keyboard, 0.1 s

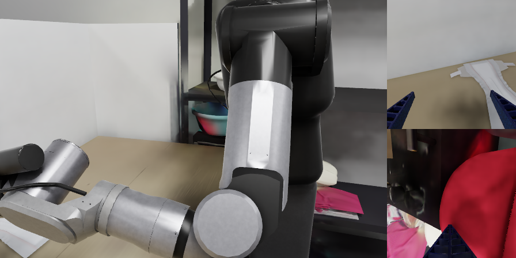R 381 445 1362, 8 62 78, 13 -78 61, 0. L -441 290 527, -84 26 47, 49 2 87, 103. Camera 520, 0 29 96, 100 0 0

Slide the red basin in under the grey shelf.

-
